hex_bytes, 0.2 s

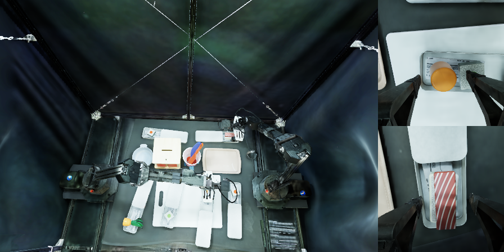R 281 1198 515, -27 96 2, 6 -1 100, 63. L 132 1175 188, 27 96 -1, -5 0 -100, 63. Camera 1234, 2 90 43, 100 -2 0

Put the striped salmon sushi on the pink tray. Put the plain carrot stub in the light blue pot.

7F580A8078008008000007FE805804800800800000
